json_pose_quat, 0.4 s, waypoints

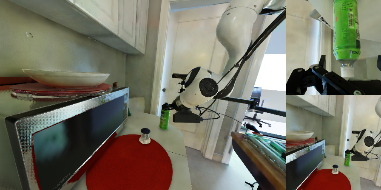R 490 -252 179, 36 -74 -57, 90 43 0, 88. Camera 478 391 400, 31 -93 -21, -94 -33 7
{"arm": {"position": [0.490, -0.252, 0.179], "rotation": [0.393, 0.471, 0.750, -0.247], "gripper": 0.088}}

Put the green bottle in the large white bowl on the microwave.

{"arm": {"position": [0.524, -0.318, 0.121], "rotation": [0.392, 0.472, 0.750, -0.247]}}
